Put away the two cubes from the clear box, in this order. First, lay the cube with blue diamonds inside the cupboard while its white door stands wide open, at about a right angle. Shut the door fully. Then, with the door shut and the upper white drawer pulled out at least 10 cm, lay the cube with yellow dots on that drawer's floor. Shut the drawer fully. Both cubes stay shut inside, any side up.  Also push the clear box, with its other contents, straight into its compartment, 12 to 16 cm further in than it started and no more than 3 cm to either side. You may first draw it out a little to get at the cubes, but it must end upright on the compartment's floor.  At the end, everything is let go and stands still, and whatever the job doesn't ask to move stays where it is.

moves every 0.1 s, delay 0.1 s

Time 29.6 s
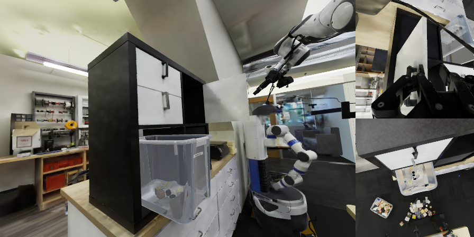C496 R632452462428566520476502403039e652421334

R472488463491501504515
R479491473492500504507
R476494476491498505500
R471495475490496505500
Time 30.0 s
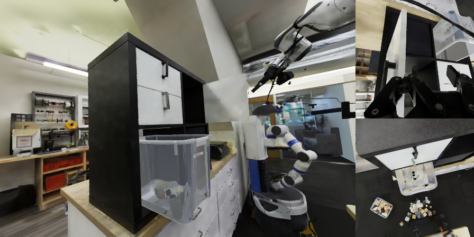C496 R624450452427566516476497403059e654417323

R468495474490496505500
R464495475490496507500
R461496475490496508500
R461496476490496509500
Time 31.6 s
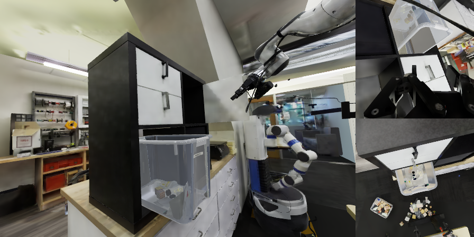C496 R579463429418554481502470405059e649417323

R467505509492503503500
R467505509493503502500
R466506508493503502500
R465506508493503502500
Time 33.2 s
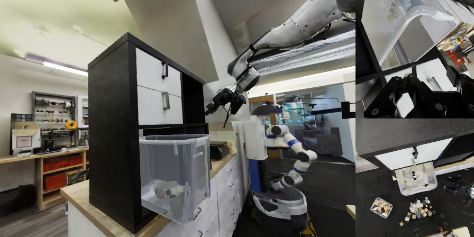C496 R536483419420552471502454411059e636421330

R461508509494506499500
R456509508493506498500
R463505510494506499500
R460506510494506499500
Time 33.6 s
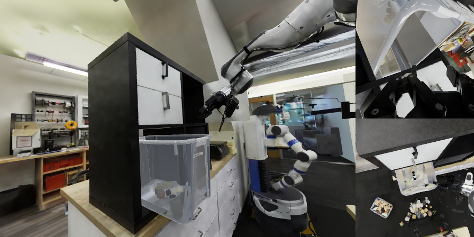C496 R526488415421554471500452412059e632422331

R458507511494507499500
R454509510494507498500
R460507511495506499500
R458508510495507498500
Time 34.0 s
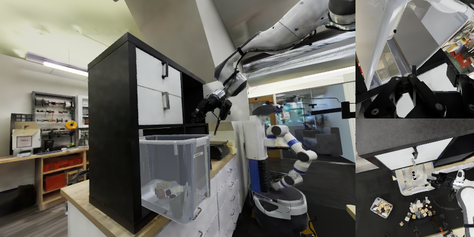C496 R516492412422556471496450413059e628423332

R457509509495508498500
R453511508495509498500
R461508509495508499500
R460510508495508498500
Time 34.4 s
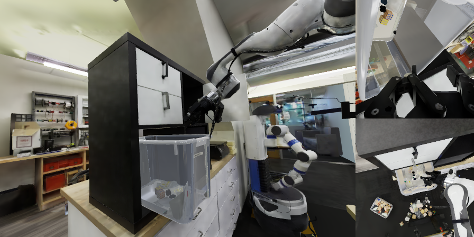C496 R504498408423559474491450414059e622425332

R459511507495509498500
R458512507495510497500
R454515505496511497500
R452517504496511496500
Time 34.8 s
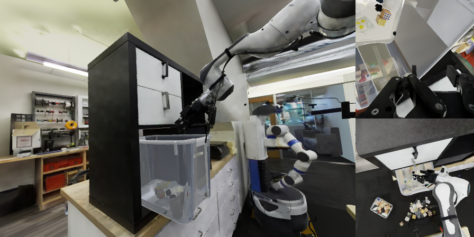C496 R495502405424562478484450415059e617428332

R459514507496510497500
R460518509496511497500
R460521511497513497500
R467517514497511498500
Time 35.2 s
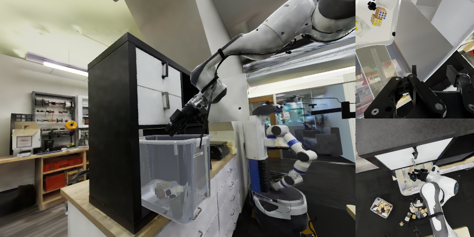C496 R484508401425564483476450417059e612430332

R468524517496513499500
R469529522495515499500
R471534528495517500500
R472537531494518501500
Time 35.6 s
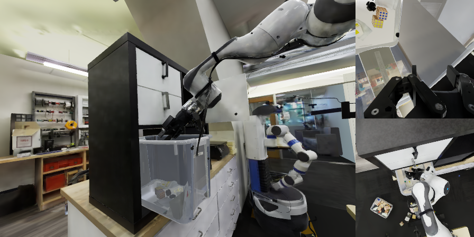C496 R479515401426567490468452418059e607433332

R473537532494518502500
R474537533493518502500
R475538529493518501500
R476539525492517500500
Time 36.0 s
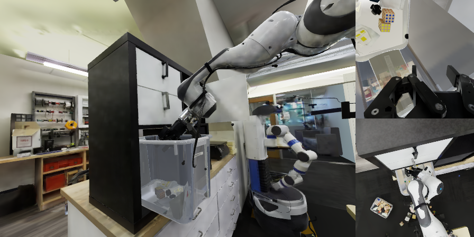C496 R475526405427568499456452424059e601439334

R479543517491513497500
R483546512489510495500
R489544510489506492500
R494541510488503489500
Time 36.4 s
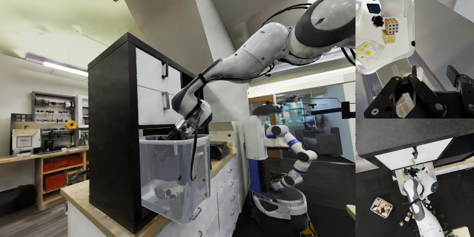C496 R471541405431573501447450431059e594446335

R498535508488500487500
R500530507488499486500
R502526507490498485500
R503525506491497484500
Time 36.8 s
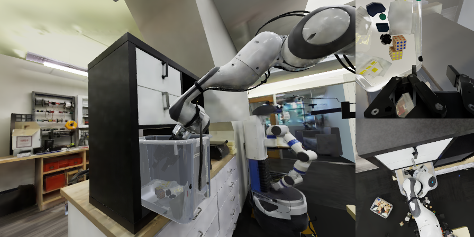C496 R473549403441580493443453433059e591451336

R501525511494498486500
R499526517496498487500
R496526522496501491500
R493526524496503494500
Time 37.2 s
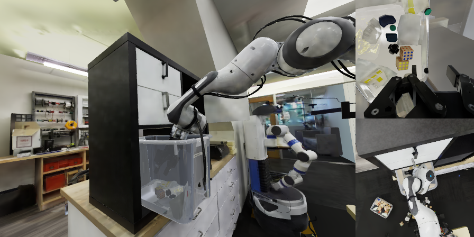C496 R475554403453587487442458430059e588456337

R491525524495505496500
R490524523494506497500
R490523523494507498500
R491522522494507499500
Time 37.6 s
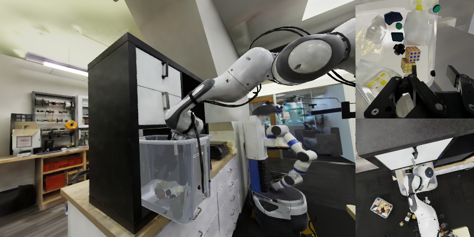C496 R473561407456589487439459432059e585463340

R492519520494506499500
R494517515495505500500
R495515512495505500500
R497514509496504500500
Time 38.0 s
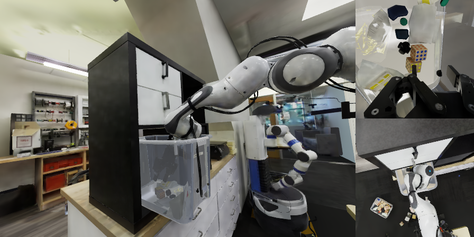C496 R473565409456589487438460433059e584467342

R497514508496504501500
R497514508496504501500
R497513508496504501500
R497510509497504502500
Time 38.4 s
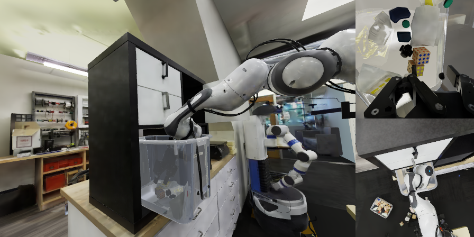C496 R473567409457589487438460433059e584469342

R496508510497504502500
R496506510497504502500
R497505510497504502500
R497505510497504502500
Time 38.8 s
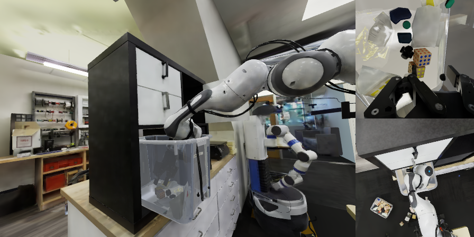C496 R473568409457589487437460433059e584470342

R497505510496504502500
R496505509497503502500
R496503506497503501500
R496502502
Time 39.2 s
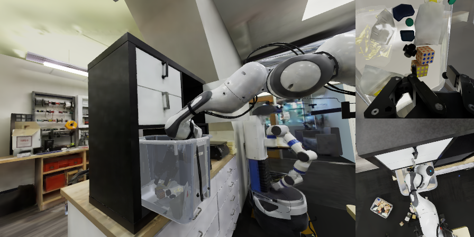C496 R473569411455588487437458435059e584471344

R497501499
hold
R501498498
R501497498
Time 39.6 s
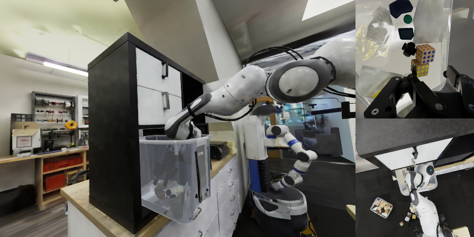C496 R472570412455588486436457437059e584473345

R502498499
R502499499
R503499500
R503499500
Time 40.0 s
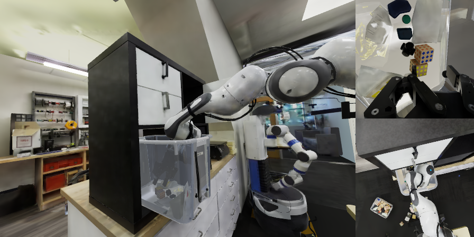C496 R472570412455588485436457437059e584473345

R503499500
R502499499
R502499499
R502499499
R502499499
R498504500
R495508501500501498500
R495513501499501497500
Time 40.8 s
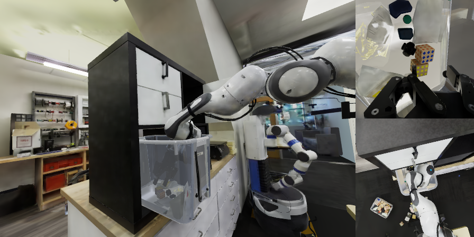C496 R472570412455588485436457437059e584473345

R495517502500501497500
R496521504501501496500
R496523505502502495500
R498521503502502495500
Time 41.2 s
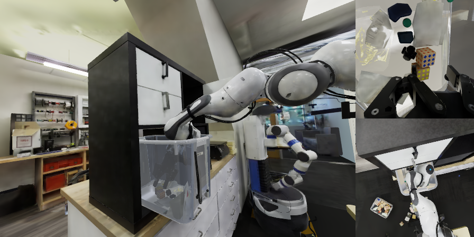C496 R472572411457589484434457439059e583475345

R499518502502502496500
R500515500501501497500
R501512499501500498500
R502510498500499498500
